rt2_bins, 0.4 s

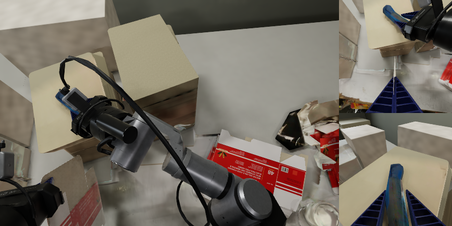R 581 258 336, 59 71 -38, 77 -64 0, 40. L 358 264 431, 61 4 -79, 6 -100 0, 3. Camera 259 -11 913, 42 0 -91, -11 -99 -6

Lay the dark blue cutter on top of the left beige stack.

0 129 129 124 128 128 128 255 128 128 128 128 128 128 255
